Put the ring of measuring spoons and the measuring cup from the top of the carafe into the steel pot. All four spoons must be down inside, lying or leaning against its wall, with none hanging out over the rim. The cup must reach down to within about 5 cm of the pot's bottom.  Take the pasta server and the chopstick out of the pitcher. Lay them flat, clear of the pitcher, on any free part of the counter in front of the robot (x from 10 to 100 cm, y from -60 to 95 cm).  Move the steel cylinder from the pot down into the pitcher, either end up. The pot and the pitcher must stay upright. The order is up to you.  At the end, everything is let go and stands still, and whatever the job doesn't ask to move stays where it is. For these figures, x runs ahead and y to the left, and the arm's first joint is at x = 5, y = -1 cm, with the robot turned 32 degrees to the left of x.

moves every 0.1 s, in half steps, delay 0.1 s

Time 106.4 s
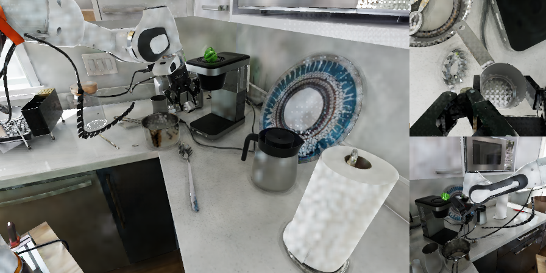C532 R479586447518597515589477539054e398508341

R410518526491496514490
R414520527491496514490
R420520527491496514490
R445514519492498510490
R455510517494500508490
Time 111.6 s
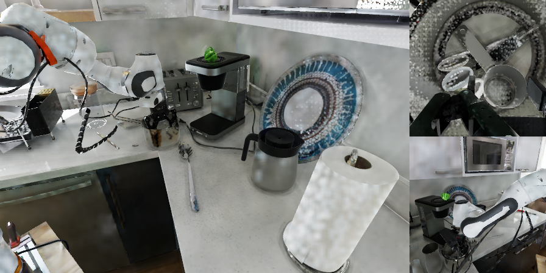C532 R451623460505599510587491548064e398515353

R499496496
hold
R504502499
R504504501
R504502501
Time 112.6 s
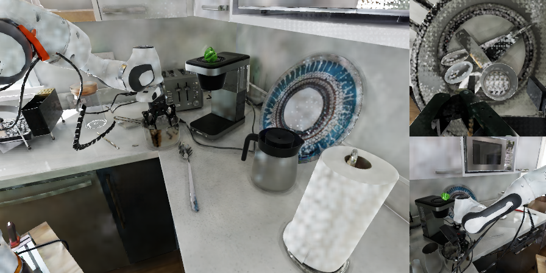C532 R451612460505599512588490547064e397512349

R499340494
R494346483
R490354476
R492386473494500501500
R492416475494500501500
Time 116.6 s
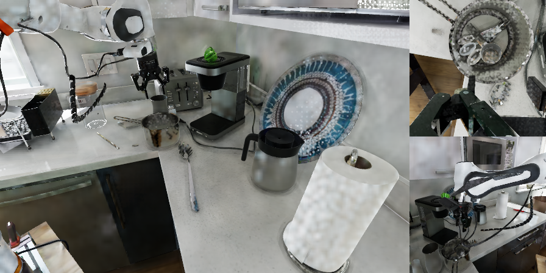C532 R449577455504599510588492547064e393507340

done
